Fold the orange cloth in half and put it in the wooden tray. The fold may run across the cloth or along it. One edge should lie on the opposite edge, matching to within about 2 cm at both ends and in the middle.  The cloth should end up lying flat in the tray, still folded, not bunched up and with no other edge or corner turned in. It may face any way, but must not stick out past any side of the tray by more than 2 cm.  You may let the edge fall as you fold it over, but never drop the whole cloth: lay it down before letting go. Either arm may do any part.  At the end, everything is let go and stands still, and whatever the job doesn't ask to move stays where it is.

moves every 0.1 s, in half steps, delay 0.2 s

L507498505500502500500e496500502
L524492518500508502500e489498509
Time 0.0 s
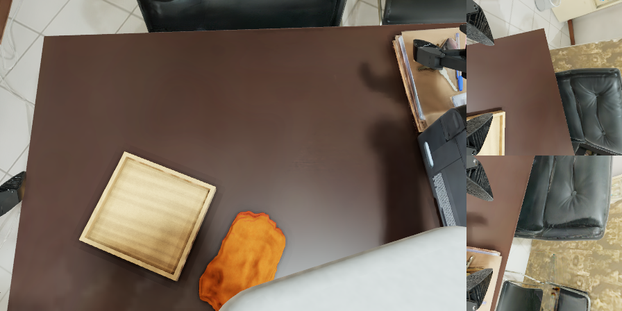C571 R591660368472559576594500534093e586647248 L406660305530557576593499464093e434650197

L550484535500518504500e478496520
L575476546499526508500e467492532
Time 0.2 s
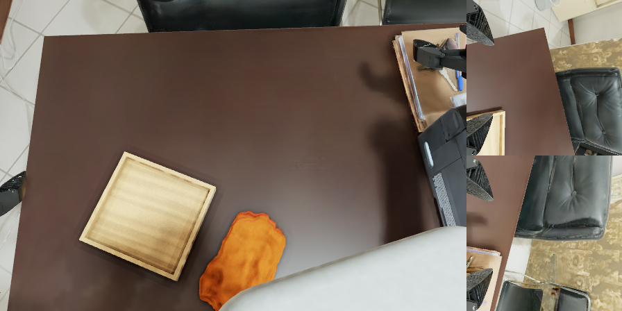C571 R591660368472559576594500534093e586647248 L408660306532558575592499462093e433650197

L598474548497532510500e458488539
L615476544495538513500e452482543
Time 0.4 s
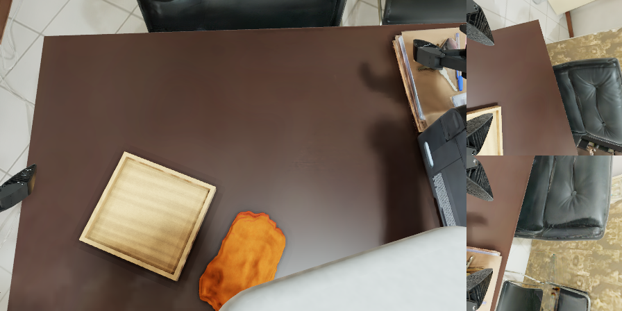C571 R591660368472559576594500534093e586647248 L412659310535558573590500456093e431649199

L622486535494540517500e449478546
L625494521492542519500e447472548
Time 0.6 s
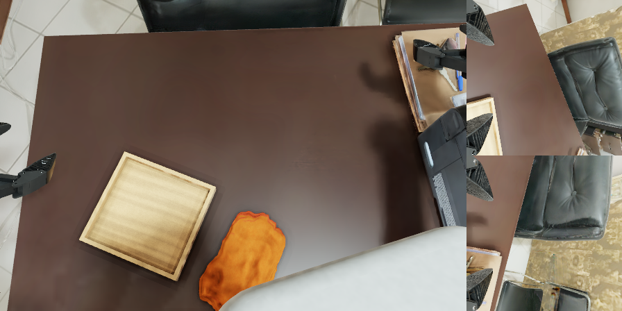C571 R591660368472559576594500534093e586647248 L423656314541561568584503446093e427648203

L621506501488542521500e447468546
L609518482486540524500e448462544
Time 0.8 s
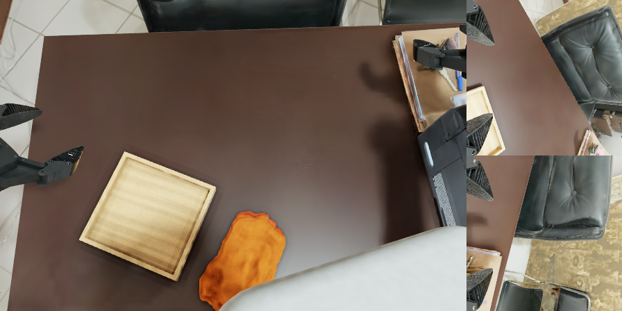C571 R591660368472559576594500534093e586647248 L435655317547565560575506435093e422645208

L595530468484538524500e450460540
L573540454483534526500e452458535
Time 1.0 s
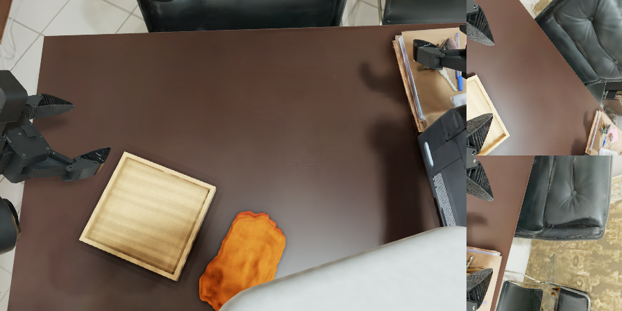C571 R591660368472559576594500534093e586647248 L447656317549571550565508424093e416642213

L552546446483530526500e457458531
L536546444482526524500e463460526
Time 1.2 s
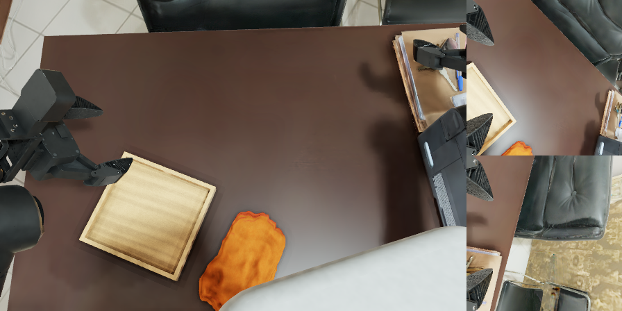C571 R591660368472559576594500534093e586647248 L456660313548578539554508416093e412638216

L520544445482520520500e468462522
L509536451486514518500e473468515
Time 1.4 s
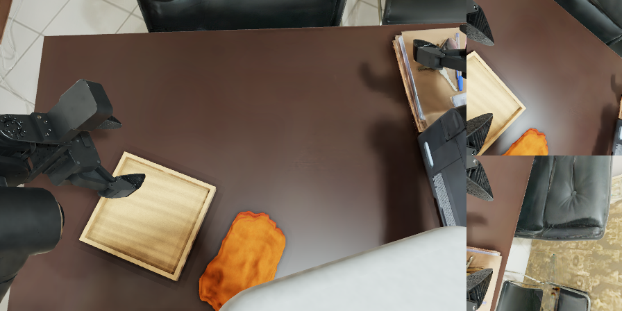C571 R591660368472559576594500534093e586647248 L460665308545585529545507411093e407634219

L502528462489510513500e481476508
L499516476493508509500e489484505
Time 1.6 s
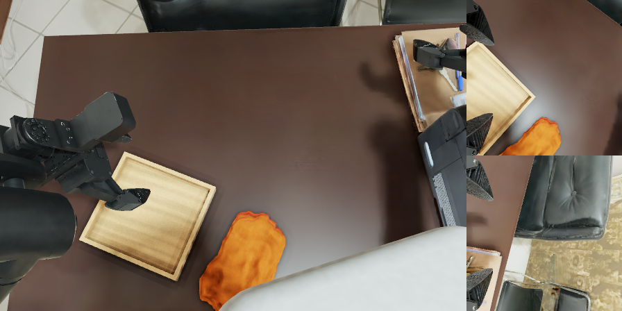C571 R591660368472559576594500534093e586647248 L462669302540589522539505408093e404630221

L499506490e494492503
hold
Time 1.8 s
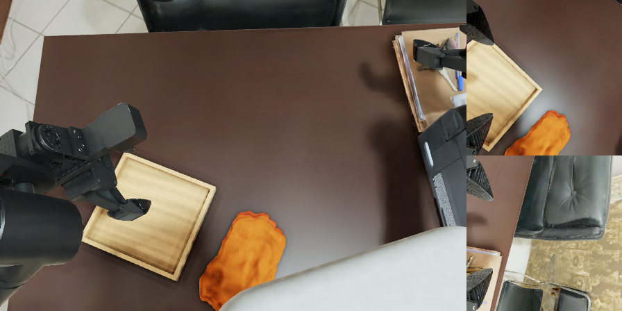C571 R591660368472559576594500534093e586647248 L462672299537591517536503407093e403628222

hold
hold
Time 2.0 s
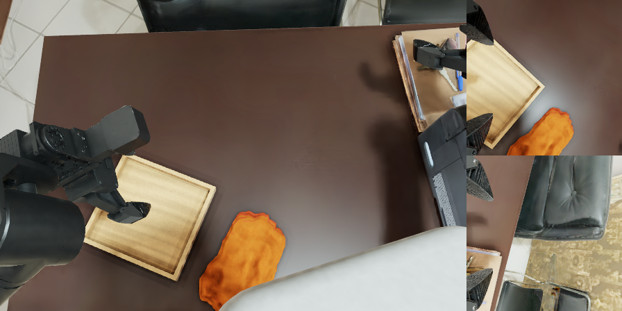C571 R591660368472559576594500534093e586647248 L462672298536592516535503406093e402627222

hold
L506500499e502502500
L522506500497502494500e509508507
L548514499493508491500e518516518
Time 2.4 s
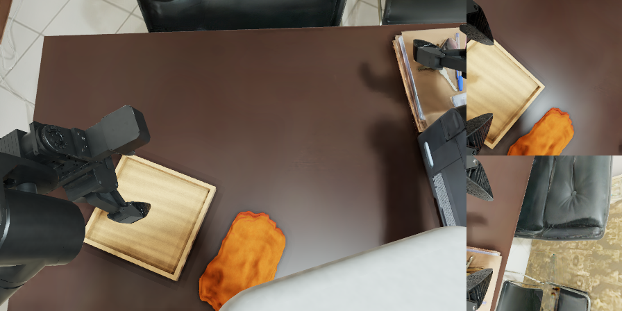C571 R591660368472559576594500534093e586647248 L462672298536592516535503406093e402627223

L568522501491512489500e528522535
L592524498486518485500e535524548
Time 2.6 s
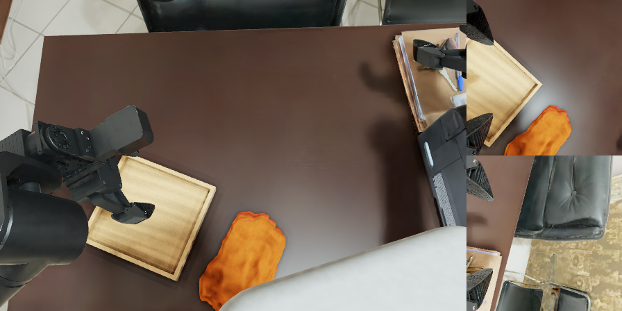C571 R591660368472559576594500534093e586647248 L465673298538591514534501406093e403628224

L610524494484522486500e545522560
L625520488485526488500e552518573
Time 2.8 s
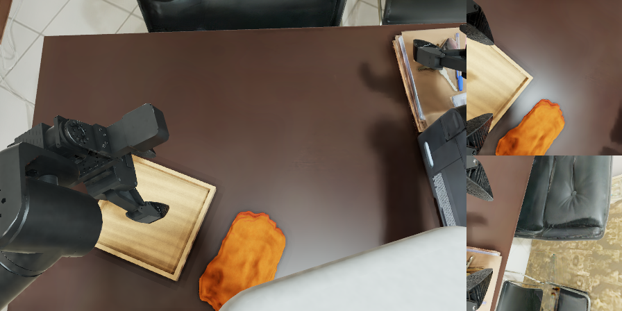C571 R591660368472559576594500534093e586647248 L475676297544589507527494404093e408631229

L635518481485534490500e559512582
L636514477485538494500e566502589
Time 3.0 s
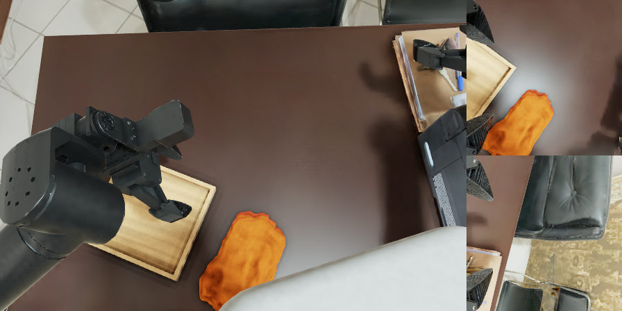C571 R591660368472559576594500534093e586647248 L484677297548588500521489403093e411633234

L629514470486540500500e571490595
L617514463489542505500e573478597
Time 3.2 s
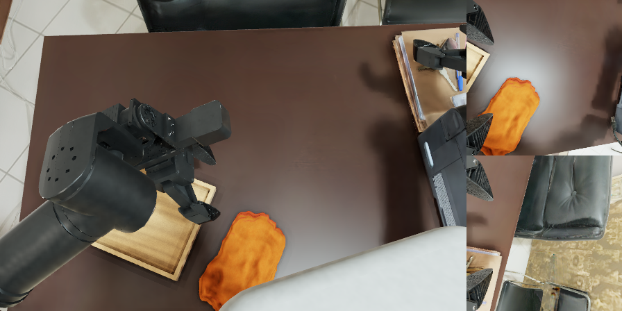C571 R591660368472559576594500534093e586647248 L501680294550585486505481402093e419633245

L599516463491544513500e575464594
L575520468494542519500e576454590
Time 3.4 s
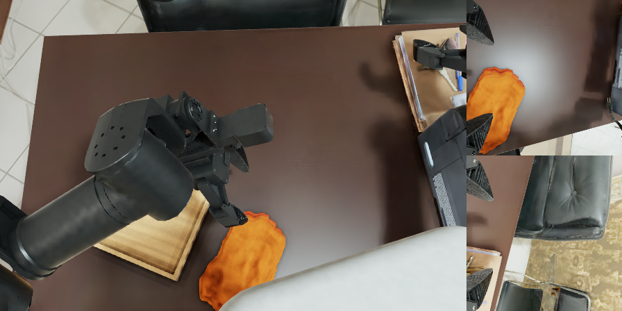C571 R591660368472559576594500534093e586647248 L511680291547585477494477403093e424632252

L550524474497540525500e575444582
L523528487501536530500e570436575
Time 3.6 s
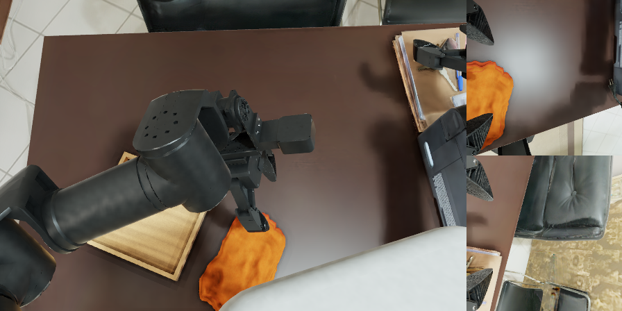C571 R591660368472559576594500534093e586647248 L520682287539586468480473406093e432628262

L502526500506530534500e567432563
L483524514510526533500e562432554
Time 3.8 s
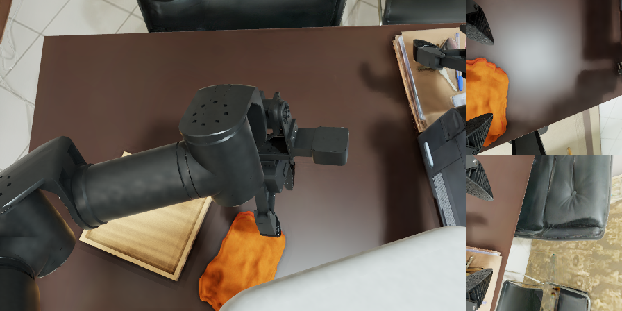C571 R591660368472559576594500534093e586647248 L525685284523589461468469410093e441621272

L473520525510520533500e555436542
L465514534511516531500e548442533
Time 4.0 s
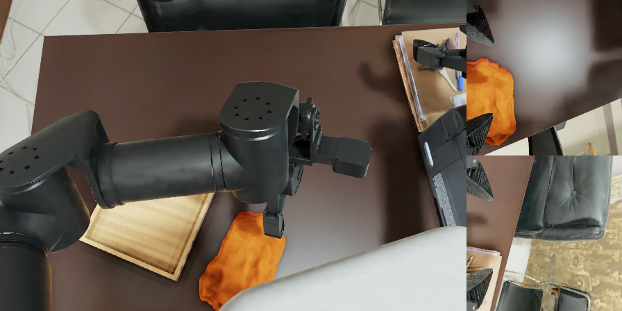C571 R591660368472559576594500534093e586647248 L524688284508592462463468413093e448614277

L467508532511512525500e539452524
L473504527508508519500e528464515
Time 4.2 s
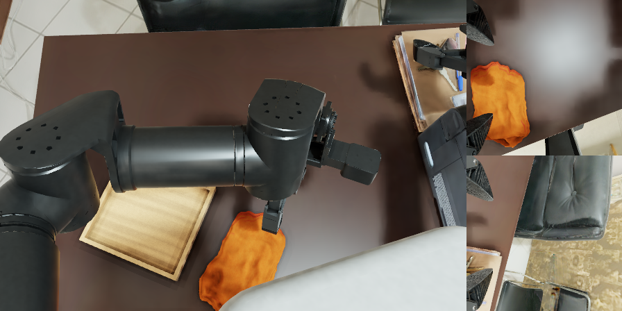C571 R591660368472559576594500534093e586647248 L520689288496594466462467414093e452608281

L484502520505504511500e517478508
L495500507e508490503
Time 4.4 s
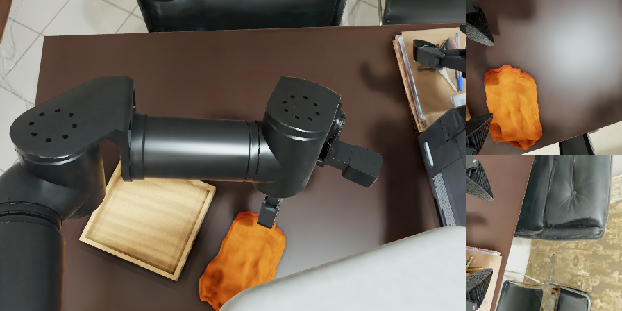C571 R591660368472559576594500534093e586647248 L517690290488594469462467414093e455605282

hold
hold
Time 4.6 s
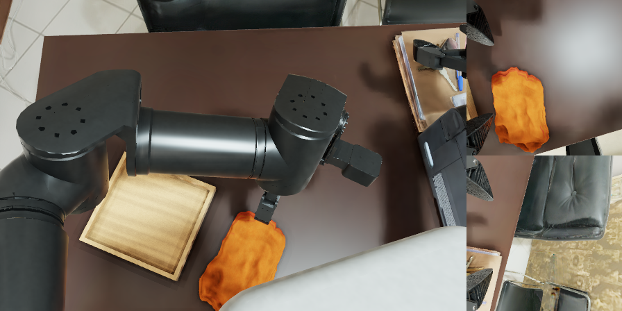C571 R591660368472559576594500534093e586647248 L516690291486594469462467414093e456603283

hold
hold
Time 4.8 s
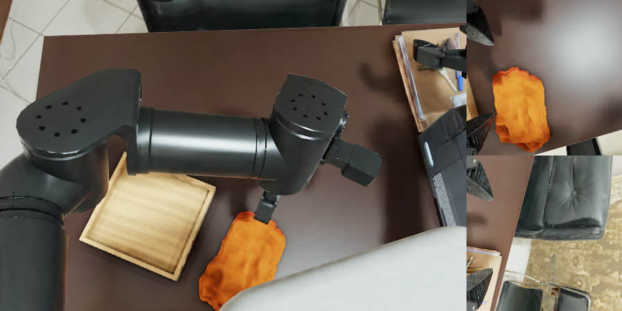C571 R591660368472559576594500534093e586647248 L516690291486594469462467414093e456603283

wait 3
L502508500500500500492
L502514498500500500492
L501522492498500500469
L503528492500500500472
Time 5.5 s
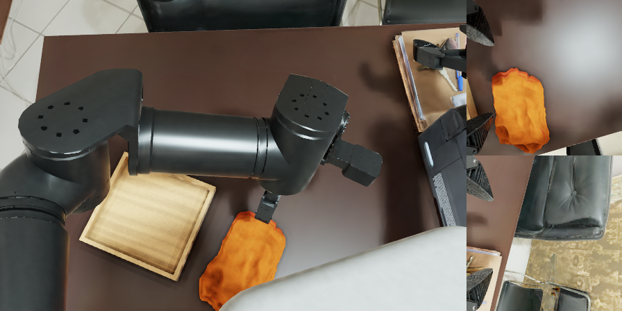C571 R591660368472559576594500534093e586647248 L516691291486594470462467414090e457603283

L503528492500500500480
L501526490498500500493
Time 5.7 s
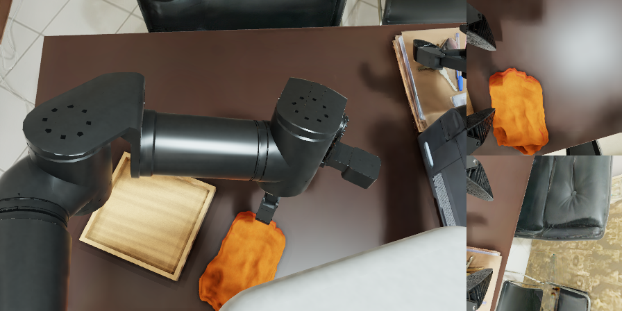C571 R591660368472559576594500534093e586647248 L517694291486594470462467414067e457605282

L500518496
L502516496500500500480
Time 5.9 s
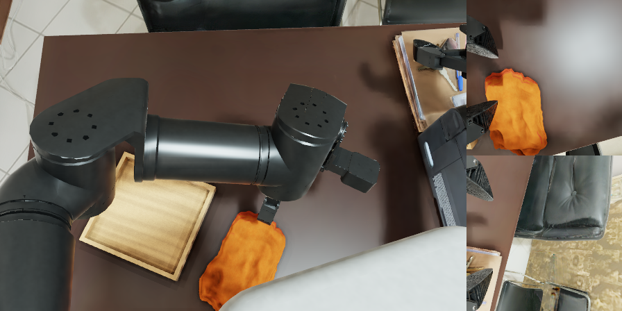C571 R591660368472559576594500534093e586647248 L517695290486594469462467414061e458606282

L502518496500500500480
L501520494500500500485
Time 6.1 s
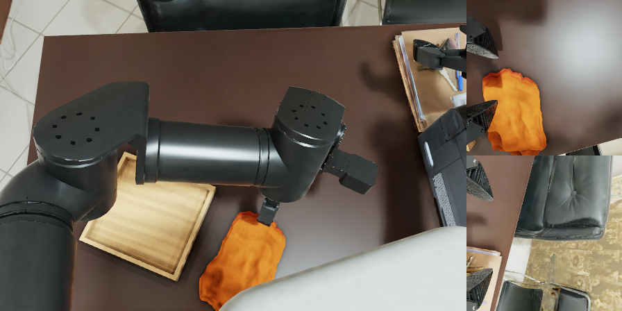C571 R591660368472559576594500534093e586647248 L517697290486594469462466414059e458607282

L502518496500500500494
L501514494
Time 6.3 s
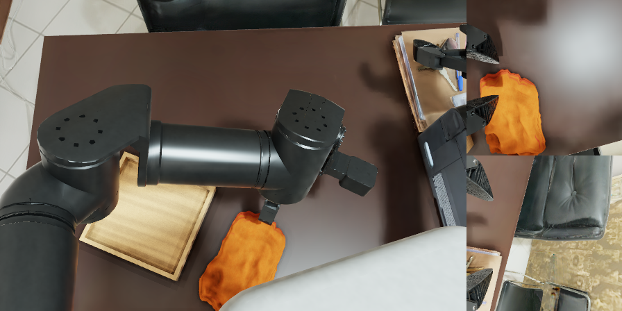C571 R591660368472559576594500534093e586647248 L517699289486594469462466414044e458608281

L502514496
L502512496
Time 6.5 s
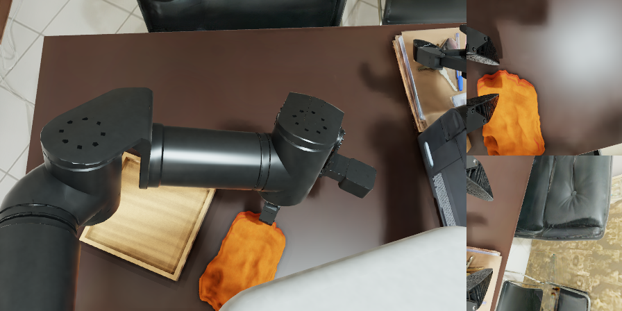C571 R591660368472559576594500534093e586647248 L517700289486594469462466414041e459609281

L500510496
L500510498
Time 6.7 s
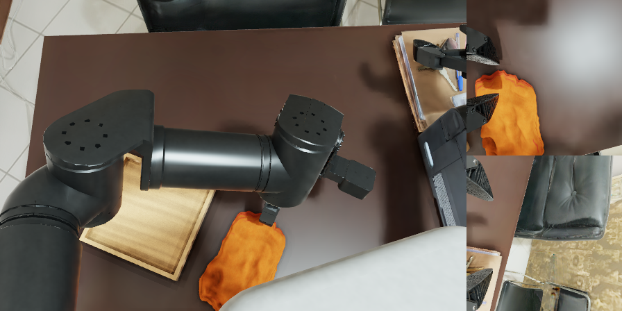C571 R591660368472559576594500534093e586647248 L518702289486594469462466414041e459610281

L500512498
L500512498
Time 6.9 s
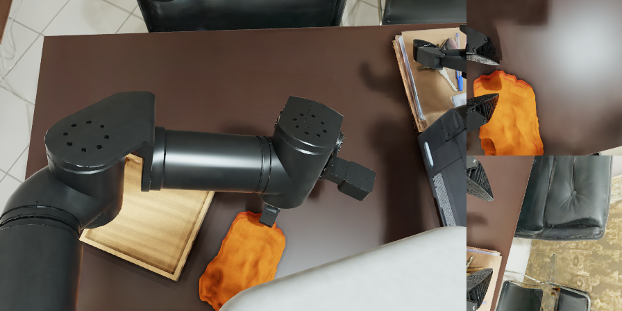C571 R591660368472559576594500534093e586647248 L518702289486594469462466414041e459610280

L500512498
L500508498
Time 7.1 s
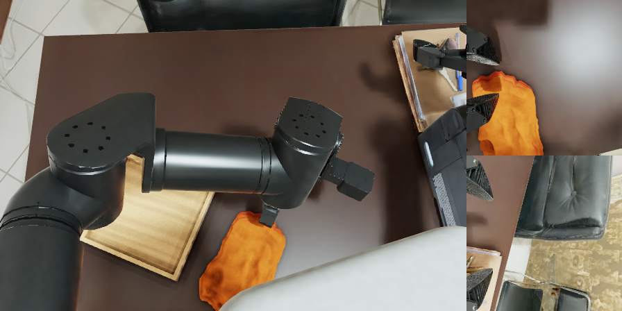C571 R591660368472559576594500534093e586647248 L517704289486594469462466414041e459611280

L500508498e499516492
L500510500e499518492
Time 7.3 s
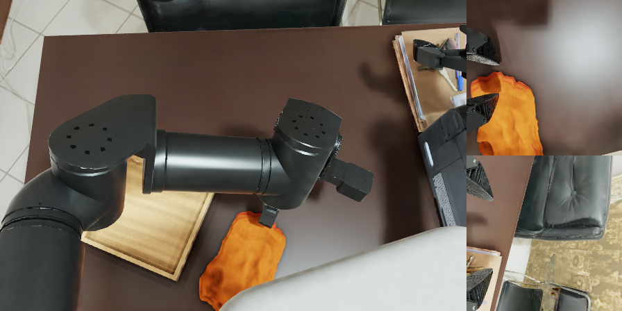C571 R591660368472559576594500534093e586647248 L517704289486594469462466414041e459612280

L501512494
L500508498
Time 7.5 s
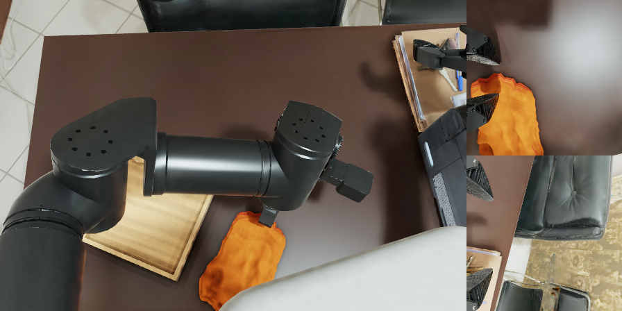C571 R591660368472559576594500534093e586647248 L518705289486594470462467414041e459613279

L500506498
L502508500
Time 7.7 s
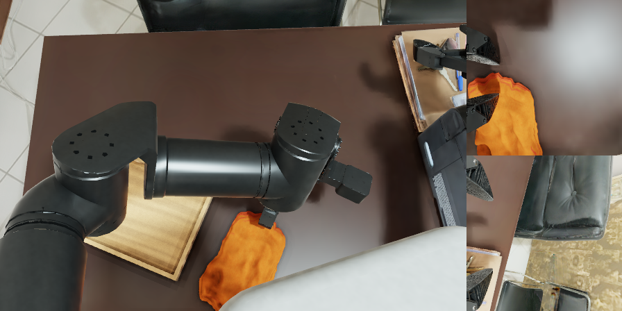C571 R591660368472559576594500534093e586647248 L517706288486594469462466414041e459614279

L502506500500500500460
L500502500500500500460
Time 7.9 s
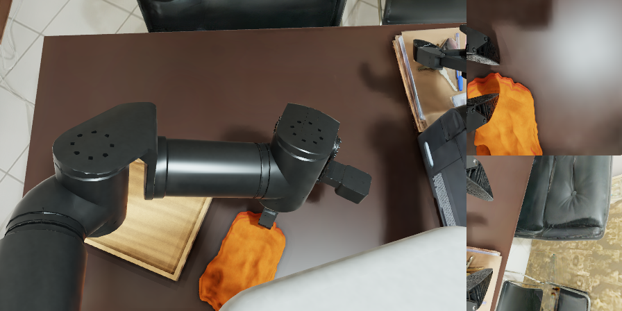C571 R591660368472559576594500534093e586647248 L517707289486594469462466414041e460614279

L500500498500500500470
L500500498500500500490
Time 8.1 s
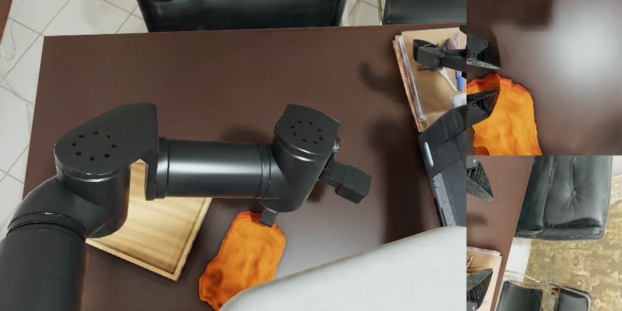C571 R591660368472559576594500534093e586647248 L518707289486594469462466414011e460614279

L500500500500500500490
L500502500500500500490
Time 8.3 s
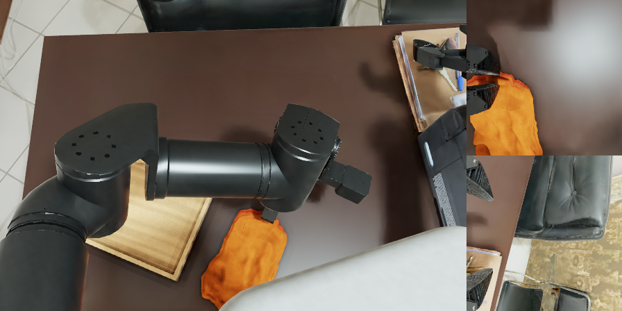C571 R591660368472559576594500534093e586647248 L518707289486594469462466414011e460614278

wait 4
L500490500498500500490
L500482500494500503490
L500472504492498503490
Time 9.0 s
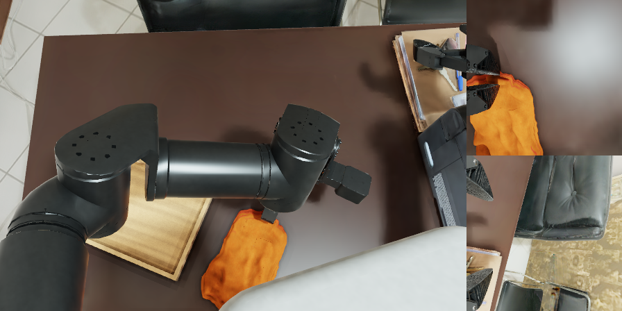C571 R591660368472559576594500534093e586647248 L517707288486594469462466414011e460614279

L501470508494498503490
L501468510494498503490
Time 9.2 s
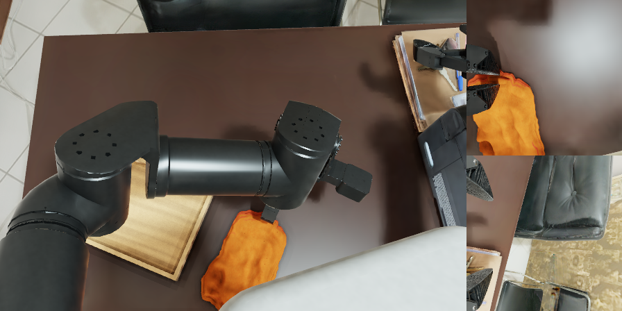C571 R591660368472559576594500534093e586647248 L517704288485593466463462415011e460613279

L503468510492498503490
L503476510
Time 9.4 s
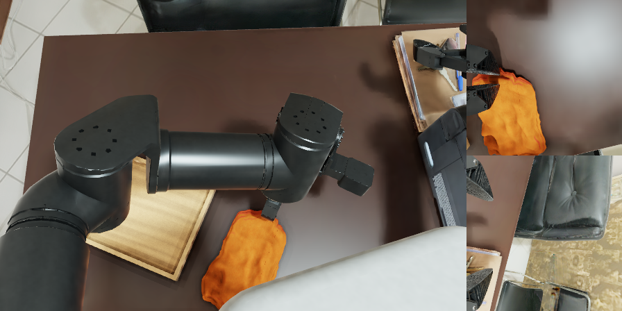C571 R591660368472559576594500534093e586647248 L517702289484592463464460416011e461611280

L499478510496496500490
L497474508492494503490
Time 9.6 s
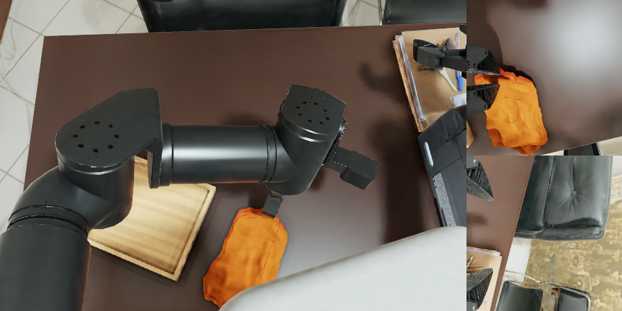C571 R591660368472559576594500534093e586647248 L517699290484591462465458416011e462610281

L498470514492494503490e511468513
L500470514492494503490e513464513
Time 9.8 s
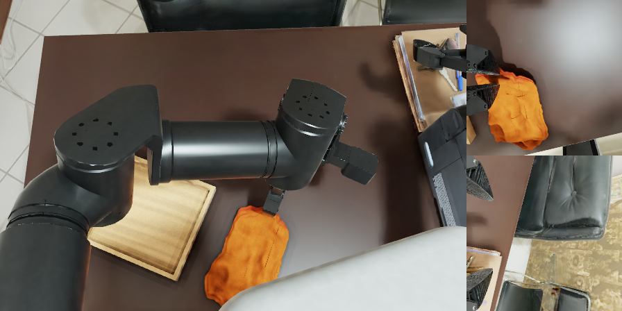C571 R591660368472559576594500534093e586647248 L517697290483589458467455417011e462608281

L494470519494494505490
L495482511
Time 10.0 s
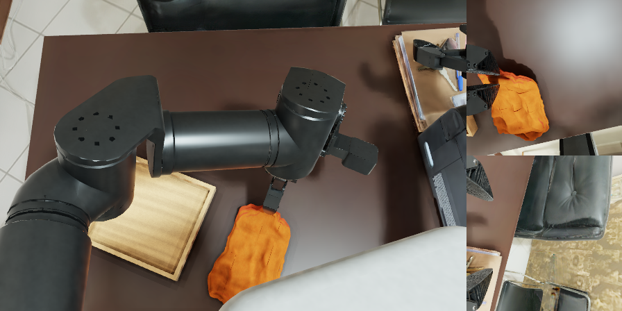C571 R591660368472559576594500534093e586647248 L517694291484588455469452418011e463605282

L495484511496494500490
L493478511494492501490
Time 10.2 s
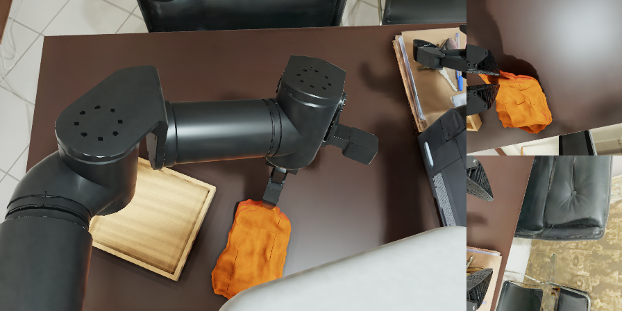C571 R591660368472559576594500534093e586647248 L516692292484587453471451418011e464604283

L490474519494488503490e503472508
L490474519494486503490e505470510
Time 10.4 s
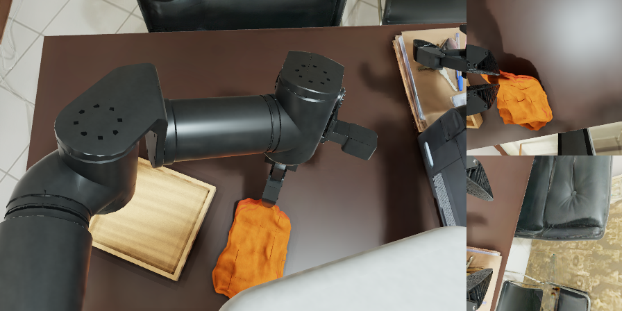C571 R591660368472559576594500534093e586647248 L516691292484586451473449418011e464603283

L488478521496490502490
L486482518496486502490
